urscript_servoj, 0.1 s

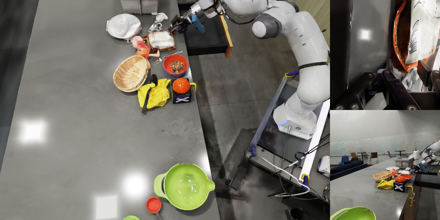R joints -24 61 3 -66 67 123 -25, 814 -151 29, 53 64 -55, 36 42 83, 39. Camera 281 767 1033, 24 -38 -89, -85 -53 0
servoj([-0.4232, 1.0605, 0.0549, -1.1462, 1.1755, 2.1462, -0.4284])
rq_move(139)

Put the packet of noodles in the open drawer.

servoj([-0.4296, 1.0614, 0.0612, -1.1454, 1.1788, 2.1472, -0.4329])
rq_move(140)
